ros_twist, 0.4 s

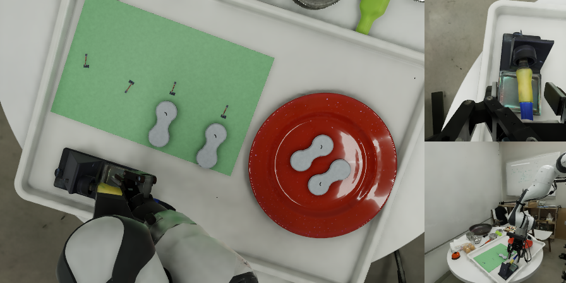R 512 138 72, 11 56 -82, 98 -20 0, 62. Camera 725 -34 855, -15 2 -99, 2 -100 -3

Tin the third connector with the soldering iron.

twist: {linear: {x: 0.000, y: 0.003, z: -0.002}, angular: {x: 0.00, y: 0.00, z: 0.00}}
gripper: {position: 0.062}
